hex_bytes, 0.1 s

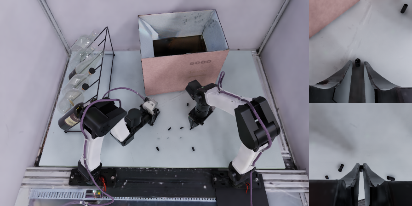R 161 922 421, 3 100 2, 71 -1 -70, 6. L -15 936 511, 64 24 74, 76 -1 -65, 19. Camera 954, -2 86 51, 100 3 0

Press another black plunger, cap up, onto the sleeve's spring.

81B7E77DF82A884738FCA8527FE7D4800800800C4F
